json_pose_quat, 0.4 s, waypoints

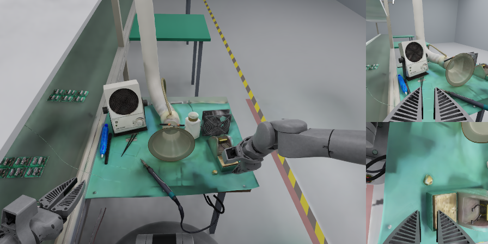R 576 -264 53, 37 10 -93, 91 18 38, 30. L 410 244 203, 91 -32 -27, -34 -94 0, 20. Camera 14 -24 816, 73 -5 -68, -4 -100 3
{"right": {"position": [0.576, -0.264, 0.053], "rotation": [0.113, 0.621, 0.760, 0.156], "gripper": 0.030}, "left": {"position": [0.410, 0.244, 0.203], "rotation": [0.102, 0.784, -0.136, 0.597], "gripper": 0.020}}

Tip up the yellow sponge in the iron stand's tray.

{"right": {"position": [0.578, -0.273, 0.046], "rotation": [0.113, 0.621, 0.760, 0.155]}, "left": {"position": [0.410, 0.245, 0.203], "rotation": [0.101, 0.784, -0.135, 0.597], "gripper": 0.022}}
